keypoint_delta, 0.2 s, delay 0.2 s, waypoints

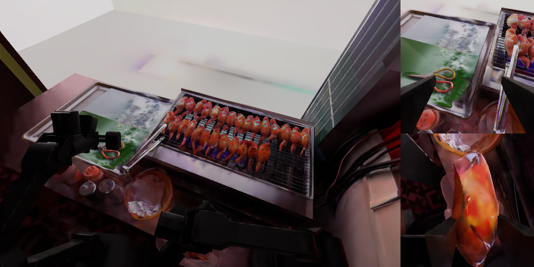R -39 651 120, -21 95 23, 69 -2 72, 37. L -360 530 418, 5 64 76, 100 1 -7, 86. Camera 914, 0 78 63, 100 0 0

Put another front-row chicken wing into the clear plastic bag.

R487566503505500504495500494 L500500500504500500495500500
